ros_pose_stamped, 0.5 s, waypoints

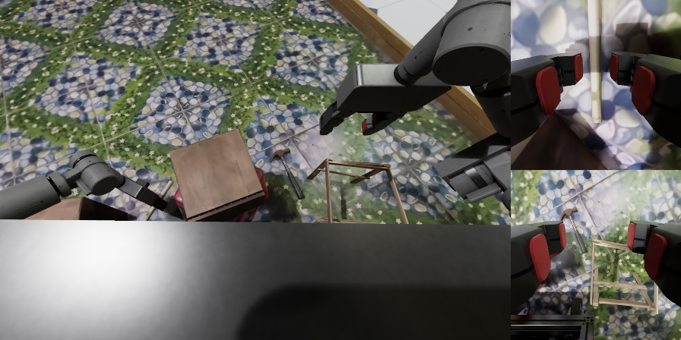R 560 -267 62, 28 0 -96, 0 -100 0, 106. L 457 420 -347, 8 -4 -100, -48 -88 0, 55. Base. Camera 137 -2 653, 43 0 -90, 1 -100 1
right_pose: {position: {x: 0.5604, y: -0.2670, z: 0.0622}, orientation: {x: 0.990, y: -0.001, z: 0.142, w: 0.002}}
right_gripper: {position: 0.1060}
left_pose: {position: {x: 0.4567, y: 0.4201, z: -0.3475}, orientation: {x: 0.968, y: -0.248, z: 0.043, w: 0.009}}
left_gripper: {position: 0.0547}
base: {forward: 0.0000, left: 0.0000, turn_left: 0.000}

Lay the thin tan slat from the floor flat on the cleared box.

right_pose: {position: {x: 0.5602, y: -0.2669, z: 0.0621}, orientation: {x: 0.990, y: 0.000, z: 0.141, w: 0.002}}
right_gripper: {position: 0.1058}
left_pose: {position: {x: 0.4573, y: 0.4194, z: -0.3504}, orientation: {x: 0.968, y: -0.248, z: 0.043, w: 0.010}}
left_gripper: {position: 0.0436}
